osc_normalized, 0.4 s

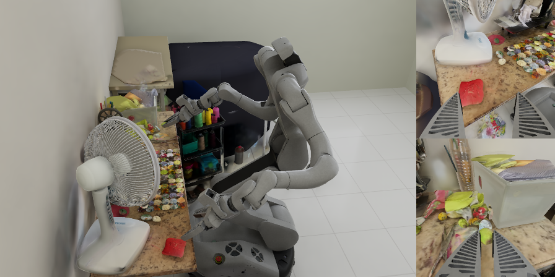R 375 -333 57, 80 -19 -57, -22 -98 2, 24. L 303 491 97, 62 -31 -72, -45 -89 0, 114. Base. Camera 365 1553 1238, -10 -82 -56, -99 12 0

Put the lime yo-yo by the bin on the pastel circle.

[0.132, 0.180, -0.063, 0.026, -0.008, -0.194, 0.69, 0.103, 0.237, -0.137, 0.070, 0.139, -0.279, -0.90, 0.000, 0.000, 0.000]
